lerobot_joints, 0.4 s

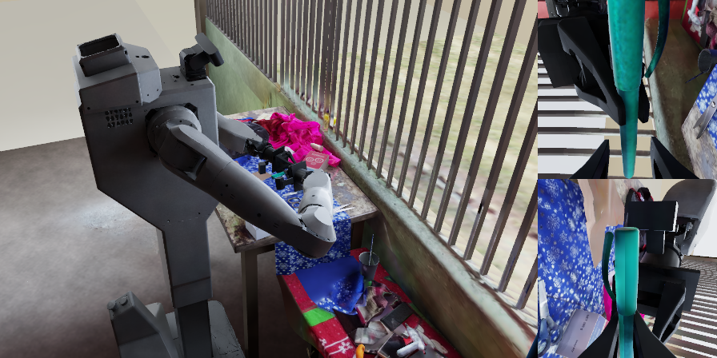R joints -58 -49 88 105 38 39 1, 439 47 357, -18 93 -33, -4 33 94, 10. L joints 25 61 -61 -111 -45 -18 -17, 476 66 355, 38 -92 -4, 0 4 -100, 31. Camera -240 -1430 1437, 31 76 -56, 93 -38 0
{"right_j1.pos": -58.1, "right_j2.pos": -49.1, "right_j3.pos": 87.6, "right_j4.pos": 105.4, "right_j5.pos": 37.8, "right_j6.pos": 39.3, "right_j7.pos": 0.8, "right_grip.pos": 11, "left_j1.pos": 24.6, "left_j2.pos": 60.6, "left_j3.pos": -60.7, "left_j4.pos": -110.5, "left_j5.pos": -45.0, "left_j6.pos": -18.4, "left_j7.pos": -16.8, "left_grip.pos": 34}

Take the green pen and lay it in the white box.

{"right_j1.pos": -58.1, "right_j2.pos": -49.1, "right_j3.pos": 87.6, "right_j4.pos": 105.4, "right_j5.pos": 37.8, "right_j6.pos": 39.3, "right_j7.pos": 0.8, "right_grip.pos": 0, "left_j1.pos": 24.1, "left_j2.pos": 62.8, "left_j3.pos": -60.5, "left_j4.pos": -110.9, "left_j5.pos": -44.8, "left_j6.pos": -19.0, "left_j7.pos": -18.5, "left_grip.pos": 35}
